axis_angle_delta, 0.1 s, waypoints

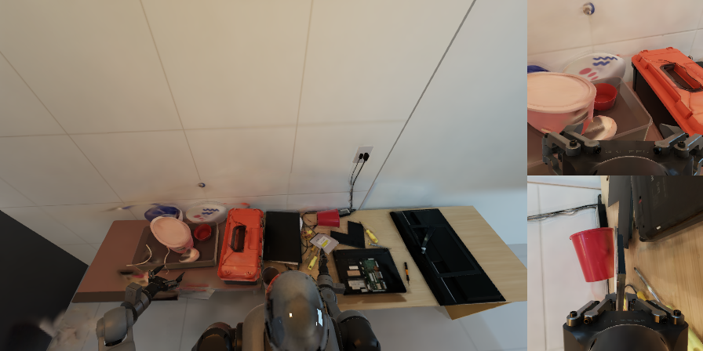R 438 -281 72, 93 -20 -32, -31 7 -95, 14. L 302 461 273, 78 -30 -55, -36 -93 0, 103. Camera -75 68 1272, 68 -3 -73, -5 -100 -1

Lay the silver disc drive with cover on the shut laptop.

right position: 0.2 0.8 2.7; rotation: 0.09 -0.26 0.96 3.3; gripper: 0.0
